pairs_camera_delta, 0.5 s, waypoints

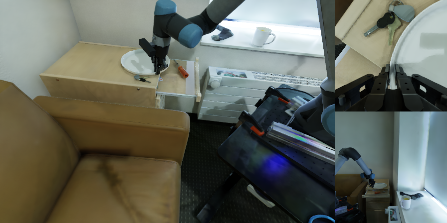R -52 -203 803, -16 57 81, -54 -73 41, 8. Camera 469, 6 -69 -72

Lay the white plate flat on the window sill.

position x=-5 y=-58 z=-41 rotation rx=-0.5 ry=+0.5 rz=+0.3 grip=-8
